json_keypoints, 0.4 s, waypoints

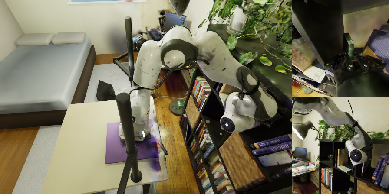R 683 -144 539, 94 25 -24, 22 -97 -14, 14. Camera -35 -528 1156, 8 69 -72, 99 -12 0
{"arm": {"points": [570.1, -173.8, 567.5, 679.0, -127.6, 541.4, 686.5, -160.2, 536.7]}}

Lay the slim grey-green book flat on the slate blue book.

{"arm": {"points": [515.7, -197.9, 620.5, 613.2, -154.5, 564.5, 619.5, -173.6, 564.4]}}
